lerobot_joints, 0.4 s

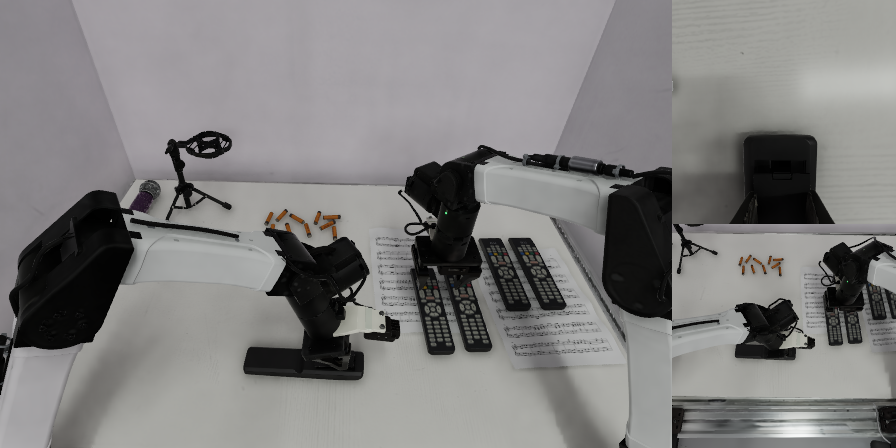R joints 33 117 97 -68 2 31, 336 -184 93, 4 -1 -100, -4 100 -1, 62. L joints -59 120 87 -40 10 32, 214 -7 42, -1 -32 -95, -100 4 0, 30. Camera -176 7 670, 76 0 -65, 1 -100 2
{"right_j1.pos": 33.3, "right_j2.pos": 116.8, "right_j3.pos": 96.9, "right_j4.pos": -67.8, "right_j5.pos": 1.6, "right_j6.pos": 31.5, "right_grip.pos": 66, "left_j1.pos": -58.9, "left_j2.pos": 119.9, "left_j3.pos": 87.1, "left_j4.pos": -40.2, "left_j5.pos": 10.5, "left_j6.pos": 31.9, "left_grip.pos": 32}

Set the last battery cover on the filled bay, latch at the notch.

{"right_j1.pos": 33.3, "right_j2.pos": 116.8, "right_j3.pos": 96.9, "right_j4.pos": -67.8, "right_j5.pos": 1.6, "right_j6.pos": 31.5, "right_grip.pos": 66, "left_j1.pos": -59.0, "left_j2.pos": 120.5, "left_j3.pos": 87.7, "left_j4.pos": -40.6, "left_j5.pos": 9.7, "left_j6.pos": 32.6, "left_grip.pos": 27}
